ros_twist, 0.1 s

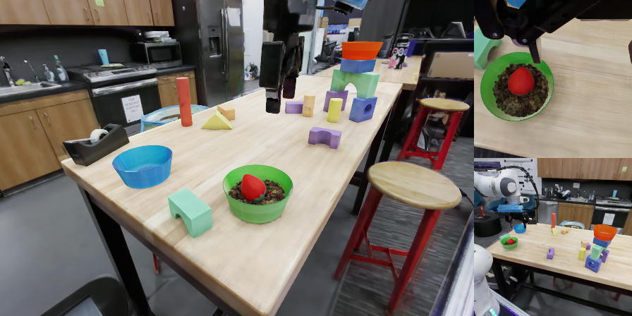R 398 106 160, 2 -2 -100, 37 -93 2, 89. Camera 156 430 276, 65 -58 -48, -67 -74 -2

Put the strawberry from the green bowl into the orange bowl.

twist: {linear: {x: -0.018, y: 0.068, z: -0.039}, angular: {x: 0.01, y: 0.04, z: 0.05}}
gripper: {position: 0.089}
